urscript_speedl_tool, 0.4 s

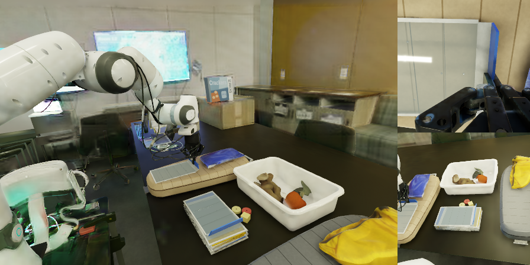R -56 447 937, 0 100 0, 91 0 42, 4. Camera 546, -2 29 96, 100 7 0

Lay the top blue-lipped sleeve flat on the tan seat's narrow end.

speedl(in_tool([-0.001, 0.000, -0.001, 0.00, 0.00, 0.00]), a=5)
rq_move(254)
